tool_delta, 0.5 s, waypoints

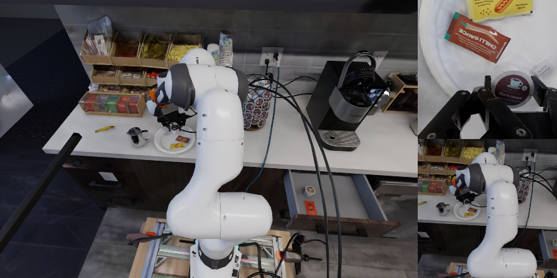R -189 817 813, 0 100 0, -100 0 -6, 55. Camera 852, 0 74 67, 100 0 0

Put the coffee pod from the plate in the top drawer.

R500500498500500500450
